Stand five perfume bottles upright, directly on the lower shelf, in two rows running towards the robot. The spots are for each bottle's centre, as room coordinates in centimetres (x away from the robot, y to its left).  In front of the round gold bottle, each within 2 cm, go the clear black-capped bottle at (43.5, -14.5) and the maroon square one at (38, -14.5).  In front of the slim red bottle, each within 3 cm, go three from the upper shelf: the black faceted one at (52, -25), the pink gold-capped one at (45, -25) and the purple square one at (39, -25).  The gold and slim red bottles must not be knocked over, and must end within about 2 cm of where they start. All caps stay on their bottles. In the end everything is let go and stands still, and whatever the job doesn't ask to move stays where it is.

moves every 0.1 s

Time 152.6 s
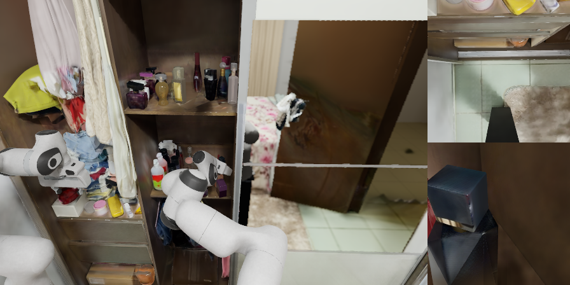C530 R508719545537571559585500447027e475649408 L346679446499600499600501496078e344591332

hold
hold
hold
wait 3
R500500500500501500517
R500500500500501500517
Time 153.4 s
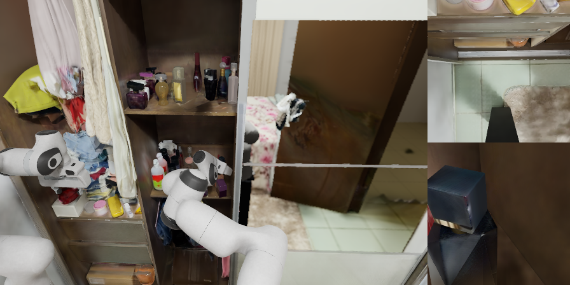C530 R509719545537572559585500447034e475649408 L346679446499600499600501496078e344591332

R500500500500501500517
hold
hold
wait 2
R494490490
R487480481
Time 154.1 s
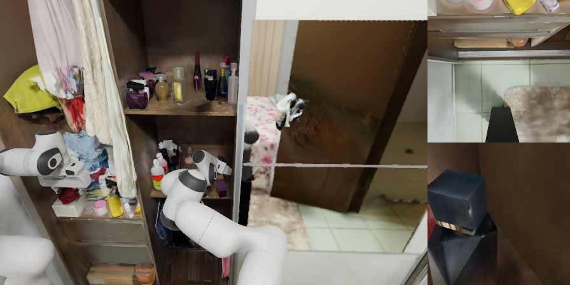C530 R507717544538571559584500446044e474647405 L346679446499600499600501496078e344591332

R483470465498497501500
R485468456497494501500
R490467447496490502500
R490468443496488502500
R486472438497487502500
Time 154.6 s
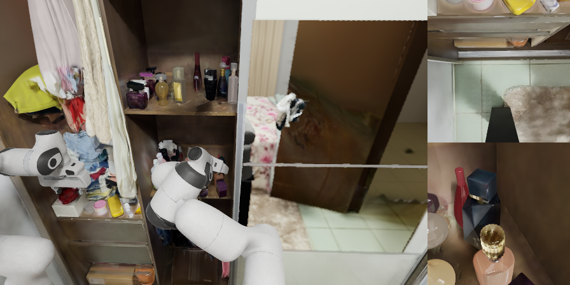C530 R499700520526575560592500460044e474624385 L346679446499600499600501496078e344591332

R484475438498487501500
R482483440500488500500
R484488443501490500500e516472452
R489493457501492499500e512483464
R491494469501494499500
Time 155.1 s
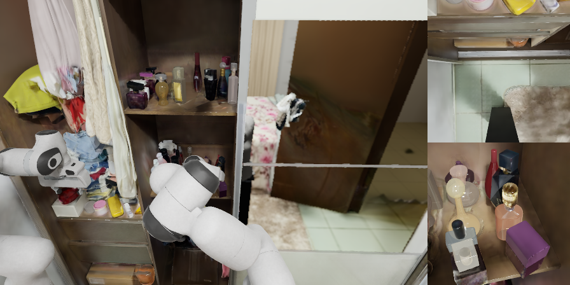C530 R490693493515575564597500477044e481607363 L346679446499600499600501496078e344591332

R496496487
R501499496
R501500502
hold
hold
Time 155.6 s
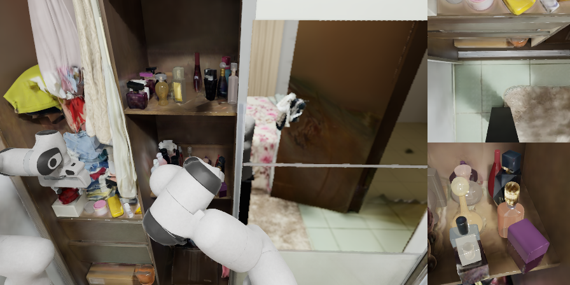C530 R489692491515575565598500478044e482606360 L346679446499600499600501496078e344591332

hold
hold
hold
hold
hold
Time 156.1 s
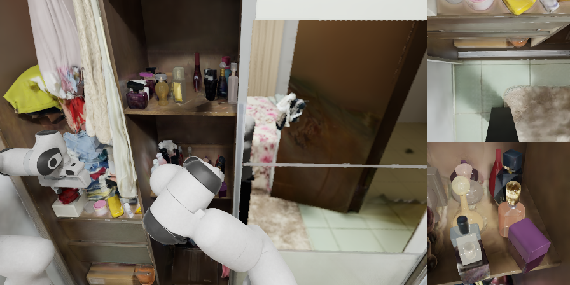C530 R489692491514575565598500479044e482606361 L346679446499600499600501496078e344591332

hold
hold
hold
hold
hold
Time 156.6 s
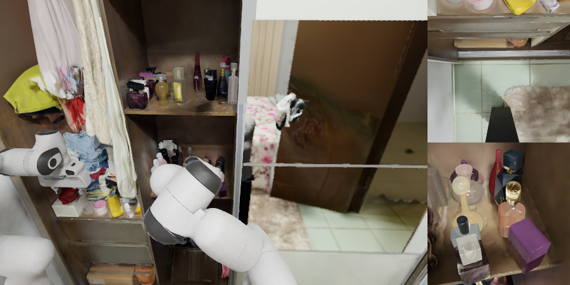C530 R489692491514575565598500479044e482606361 L346679446499600499600501496078e344591332

hold
hold
hold
hold
hold
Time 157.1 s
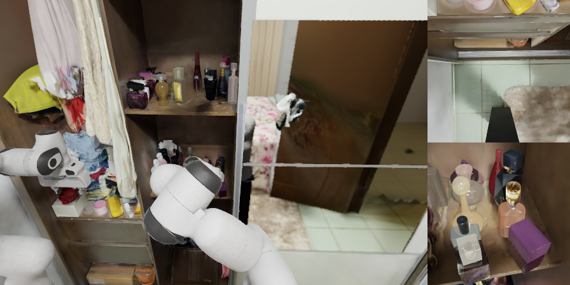C530 R489692491514575565598500479044e482606361 L346679446499600499600501496078e344591332

done
